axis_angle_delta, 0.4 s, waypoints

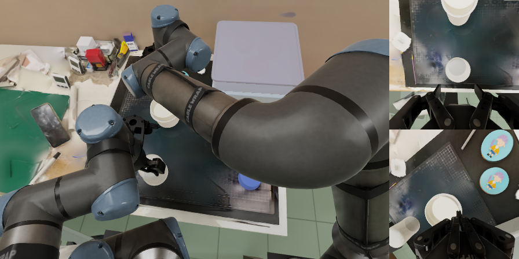R 554 184 98, -11 6 -99, 86 -50 -12, 2. L 250 217 131, 1 0 -100, 0 -100 0, 87. Camera 80 5 774, 45 10 -89, 12 -99 -5

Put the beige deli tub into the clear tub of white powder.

right position: -0.1 -0.1 -0.9; rotation: -0.21 0.98 -0.02 0.4; gripper: 1.4
left position: -0.1 -0.1 -0.2; gripper: 8.8
